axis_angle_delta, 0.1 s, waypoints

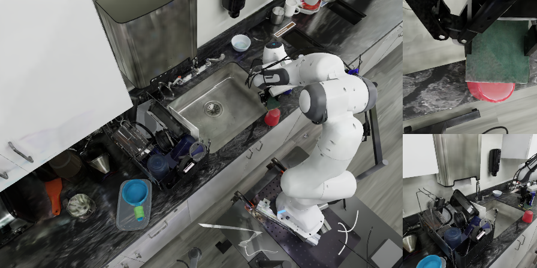R 412 -296 265, -26 2 -97, -29 -96 6, 62. Camera 49 510 1491, 34 -31 -89, -67 -74 0

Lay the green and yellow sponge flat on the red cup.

position: -2.3 0.4 0.4; rotation: -0.08 -0.12 -0.99 3.9; gripper: 2.2
